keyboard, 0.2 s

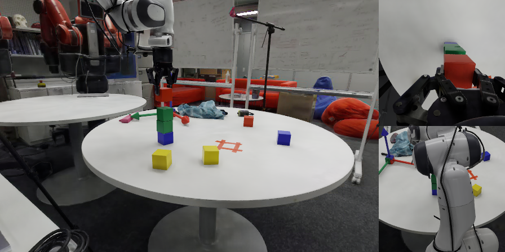R -101 111 844, -1 100 0, 77 1 64, 50. Camera 324, 0 28 96, 100 -1 0

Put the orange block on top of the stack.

> f8 w1 x40
